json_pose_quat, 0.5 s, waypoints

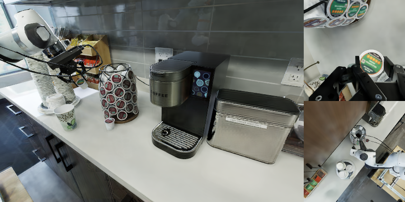R 531 207 189, 38 -7 -92, -88 28 -39, 48. Camera 171 -542 462, 70 54 -47, 60 -80 -3
{"arm": {"position": [0.531, 0.207, 0.189], "rotation": [0.134, -0.583, 0.788, -0.145], "gripper": 0.048}}

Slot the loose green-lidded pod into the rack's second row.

{"arm": {"position": [0.490, 0.175, 0.235], "rotation": [0.307, -0.298, 0.894, -0.131], "gripper": 0.030}}
